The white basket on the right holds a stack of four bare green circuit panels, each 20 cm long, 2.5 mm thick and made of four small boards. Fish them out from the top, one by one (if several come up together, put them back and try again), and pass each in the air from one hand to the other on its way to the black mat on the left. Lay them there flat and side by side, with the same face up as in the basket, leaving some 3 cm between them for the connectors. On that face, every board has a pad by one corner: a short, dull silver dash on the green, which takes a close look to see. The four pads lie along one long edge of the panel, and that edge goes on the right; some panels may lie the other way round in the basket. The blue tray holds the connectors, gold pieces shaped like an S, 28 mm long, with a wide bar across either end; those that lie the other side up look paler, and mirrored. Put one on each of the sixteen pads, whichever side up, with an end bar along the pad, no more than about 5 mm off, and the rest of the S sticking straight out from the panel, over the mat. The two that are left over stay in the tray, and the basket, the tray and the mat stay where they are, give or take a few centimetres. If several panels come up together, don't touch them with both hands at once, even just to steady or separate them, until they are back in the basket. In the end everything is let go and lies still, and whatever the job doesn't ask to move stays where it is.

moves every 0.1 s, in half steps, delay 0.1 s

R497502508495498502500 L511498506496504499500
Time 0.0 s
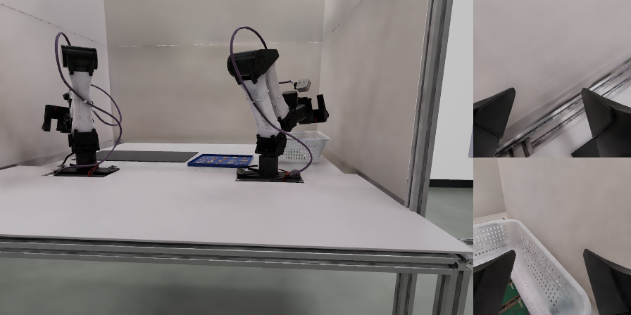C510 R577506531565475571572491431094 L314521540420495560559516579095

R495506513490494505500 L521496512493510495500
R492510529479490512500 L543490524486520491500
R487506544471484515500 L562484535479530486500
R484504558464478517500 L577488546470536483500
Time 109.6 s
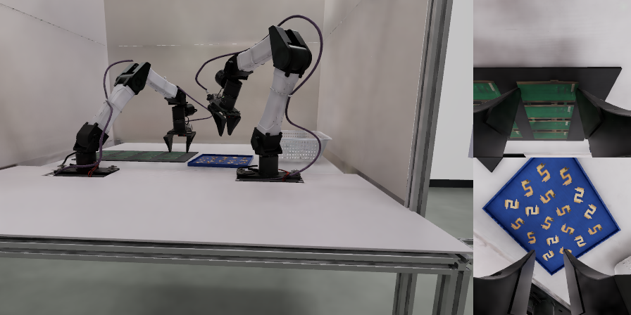C510 R485524522467587538575500566038 L431551578503599515599499489079

L502496501
R499502497500506500500 L502496501502500501517
R499504497498512499500 L502496501502500501517
R498512493498528499500 L502496501502500501516
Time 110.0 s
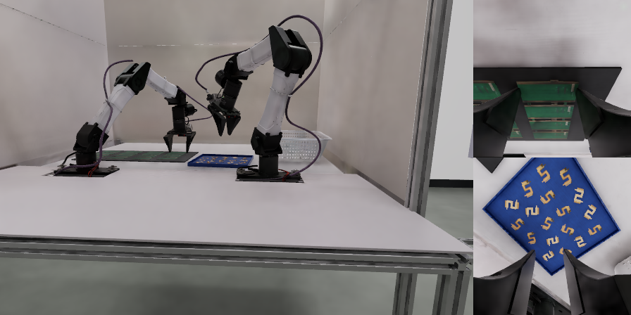C510 R485524522467587538576500565038 L431551578503599516599499489085

R499518491496540499500
R500524489497552497500 L499486502
R503526491497558497500 L499478502
R505526491499564497500 L484458497504500499500
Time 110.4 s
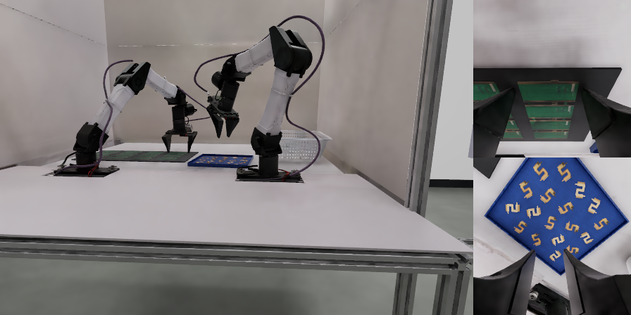C510 R484526521473587540584501554038 L431551578503599516599499489094

R507526492499566497500 L467438492507500498500
R508524494499562497500 L443428486513500498500
R508522494499558496500 L424422486520500497500
R513520494499552496500 L414428491525500496500
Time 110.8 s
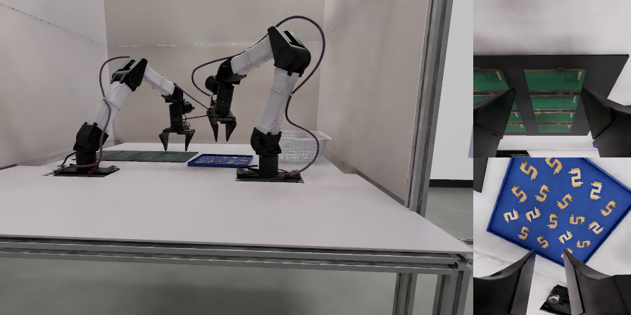C510 R483530519484588544595501531038 L427547575503599517599498489094

R513520492500548494500 L412438497527500497500
R517520489500548494500 L415446502528502499500
R519522488498546493500 L415452502528504499500
R521516488499536491500 L440462508523504502500
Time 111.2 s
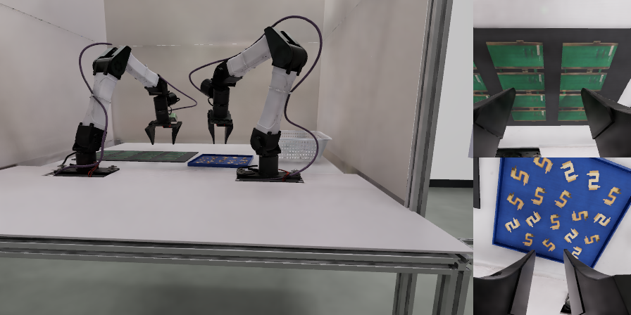C510 R482532519493588546599503511038 L414540571506597525599497490094

R524516487499536491500 L438460508525504502500
R524516487497538490500 L436458507525504500500
R522518485497540490500 L419458495525504502500
R522514486497532490500 L434458502521502501500
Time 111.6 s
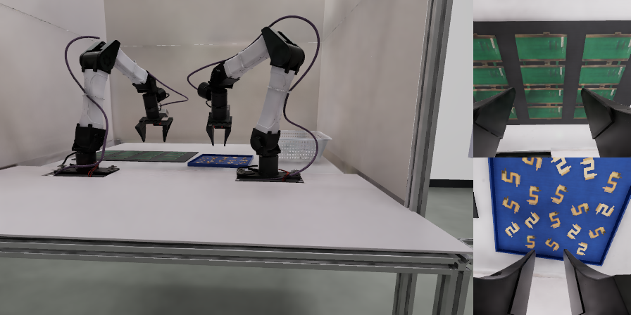C510 R481534517499589545600503496038 L404536568506594534599497489094

R521512488499534491500 L439454506523502500500
R521510488501536492500 L442460503522504499500
R519510488500536489500 L432466495521504501500
R519508490501530490500 L441466498519504500500
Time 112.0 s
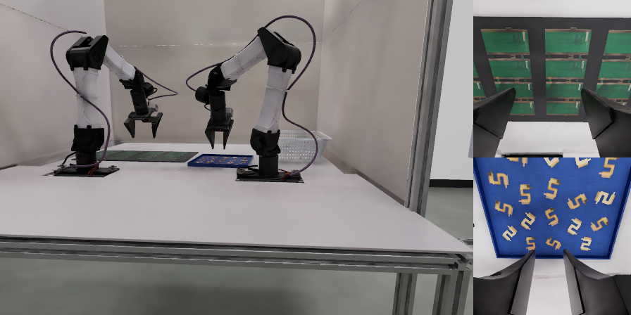C510 R482537516506590543598502482038 L393532567505591542600499491094

R519508490501536492500 L456466504518506498500
R518506491503540492500 L469472504515508499500
R518508491501540492500 L473480503511508498500
R518510491501538490500 L483482505509506499500
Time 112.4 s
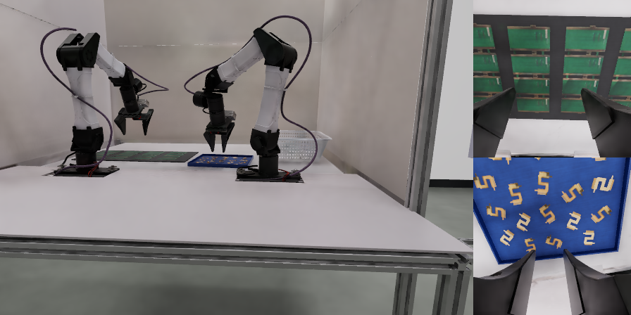C510 R482540514513591540594501467038 L385528565505588548600500491094

R517508493503534492500 L495484509507506498500
R515506495503532492500 L503488510505506498500
R515506495503530492500 L504488508505504498500
R517504495503524491500 L504488508505504498500
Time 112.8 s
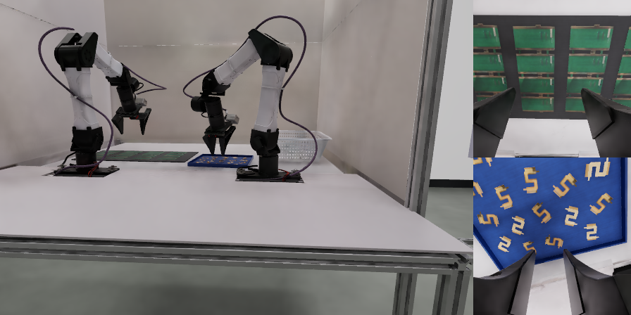C510 R481543513518591536588501453038 L383528565505587549599500490094

R517504495503520491500 L501488509
R518504496503520491500 L502490507
R521504495501518490500 L500490506
R521502495502512488500 L500492506
